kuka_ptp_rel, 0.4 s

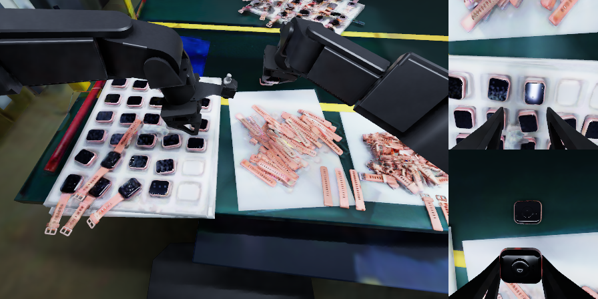R joints -58 21 63 -76 -67 -49 67, 693 -116 66, 34 14 -93, -4 -99 -17, 43. L joints 80 -36 -97 103 74 -21 -69, 498 91 108, 2 -16 -99, -100 0 -2, 48. Torso joints 140. Base. Camera 219 26 464, 51 0 -86, 0 -100 0

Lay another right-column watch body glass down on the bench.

R: PTP_REL {A1 -0.07, A2 -1.68, A3 3.55, A4 2.37, A5 2.68, A6 -1.74, A7 -0.42}
R: GRIP(32.2)
L: PTP_REL {A1 -0.36, A2 2.44, A3 -1.96, A4 0.00, A5 -0.27, A6 1.40, A7 -2.69}
L: GRIP(49.5)
